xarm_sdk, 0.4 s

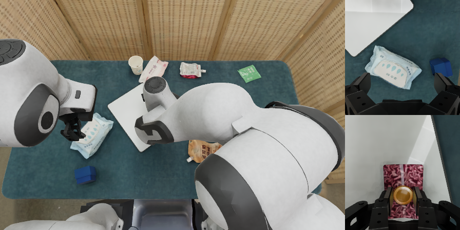R 435 32 32, 0 0 -100, 37 -93 0, 27. L 328 255 296, -1 1 -100, -100 -2 1, 85. Camera 137 -18 867, 36 -1 -93, 2 -100 2
right.set_servo_cartesian([434.6, 32.4, 32.3, -179.8, 0.0, 21.9])
right.set_gripper_position(269)
left.set_servo_cartesian([327.8, 254.7, 295.7, 179.2, 0.7, -89.1])
left.set_gripper_position(850)

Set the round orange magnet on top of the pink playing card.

right.set_servo_cartesian([433.4, 31.8, 48.7, -179.5, 0.3, 21.9])
right.set_gripper_position(847)
